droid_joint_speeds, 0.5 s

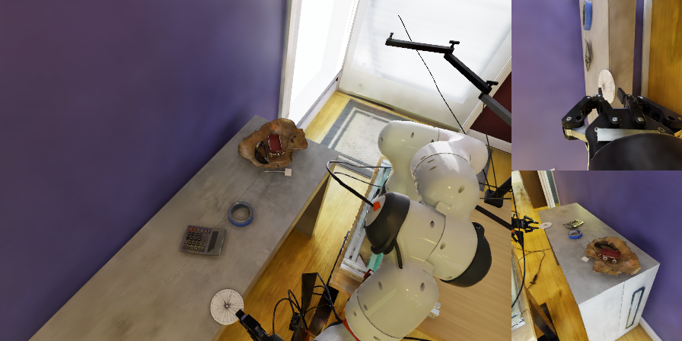R joints 96 63 -14 -94 -62 110 63, 286 513 20, 91 -28 -31, -30 8 -95, 40. Camera 135 698 1032, 30 -54 -79, -88 -48 0

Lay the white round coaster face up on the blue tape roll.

[-0.02, 0.00, 0.01, 0.00, -0.02, 0.00, 0.00, 0.54]
